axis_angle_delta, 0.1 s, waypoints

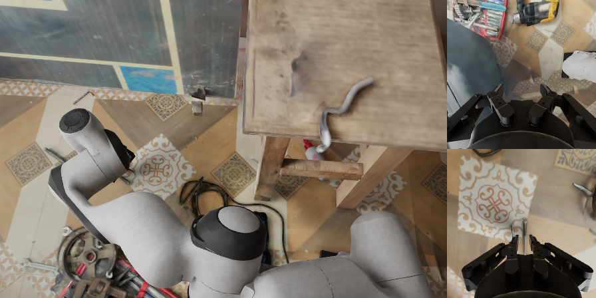R 700 -458 42, -1 0 -100, 35 94 0, 26. L 335 271 327, 4 2 -100, -100 5 -3, 85. Camera 301 -171 1057, 9 -39 -92, -98 -22 0

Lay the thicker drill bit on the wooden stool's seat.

right position: 0.6 0.1 -1.4; rotation: -0.36 0.00 0.93 0.4; gripper: 2.1
